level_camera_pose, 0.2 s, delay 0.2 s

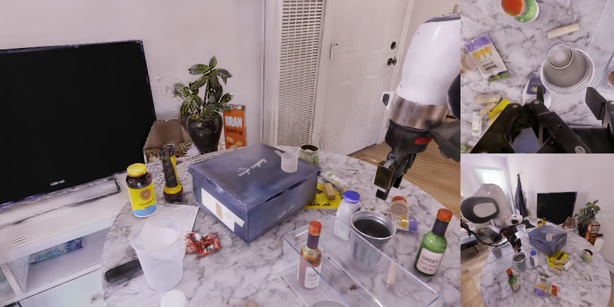R 336 360 521, -1 99 11, -76 6 -64, 57. Camera 577, -1 45 89, 100 3 0
R584590380499599511424506436057

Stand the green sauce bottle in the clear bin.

R613588372500600500415500448056
